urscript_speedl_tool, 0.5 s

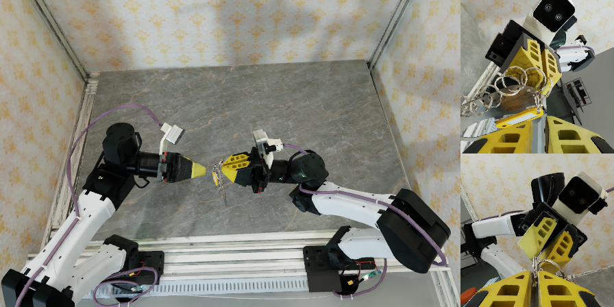R -21 657 321, -95 -29 -6, -18 38 91, 3. L -80 657 316, 99 8 -9, 2 -87 -48, 9. Camera 975, -2 88 48, 100 2 0

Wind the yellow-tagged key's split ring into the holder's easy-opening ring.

speedl(in_tool([0.000, 0.000, 0.000, 0.00, 0.00, 0.00]), a=5) # right
rq_move(255) # right
speedl(in_tool([0.004, -0.004, 0.013, 0.01, 0.02, -0.01]), a=5) # left
rq_move(232) # left
